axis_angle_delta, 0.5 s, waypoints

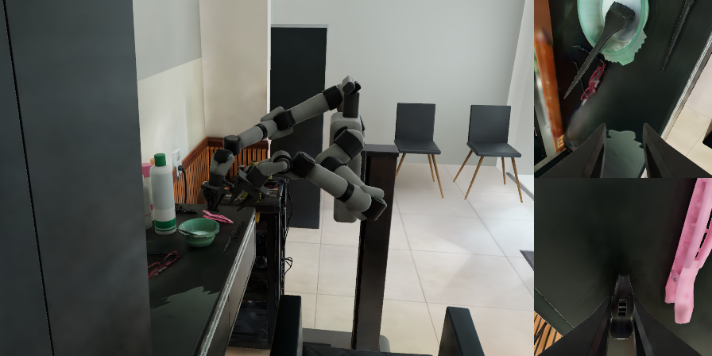R 472 250 198, 14 8 -99, 33 94 13, 17. L 327 537 339, 60 13 -79, -77 -16 -61, 29. Camera 54 1790 891, 13 -93 -34, -99 -14 0

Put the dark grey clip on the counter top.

right position: -0.1 0.2 -0.7; rotation: 0.36 0.59 0.73 0.7; gripper: 1.1
left position: 0.0 0.0 0.0; rotation: -0.39 -0.71 0.58 0.1; gripper: 3.0
